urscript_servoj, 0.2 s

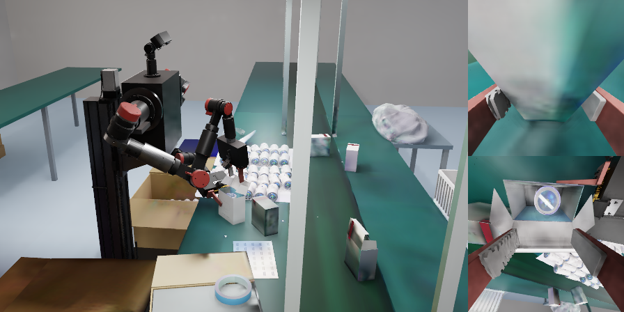R joints 148 -102 -118 -96 -146 -138 13, 357 -122 180, 11 15 -98, -68 73 4, 61. L joints -59 -112 146 -97 26 24 12, 315 -106 60, 60 -73 -34, -77 -64 1, 57. Camera 530 -1771 871, -10 93 -34, 99 11 0
servoj([2.5889, -1.7884, -2.0572, -1.6715, -2.5411, -2.4088, 0.2308]) # right
rq_move(33) # right
servoj([-1.0274, -1.9469, 2.5441, -1.6983, 0.4539, 0.4262, 0.2025]) # left
rq_move(46) # left

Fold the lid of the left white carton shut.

servoj([2.6284, -1.8042, -2.0799, -1.6681, -2.5456, -2.4132, 0.2975]) # right
rq_move(31) # right
rq_move(58) # left
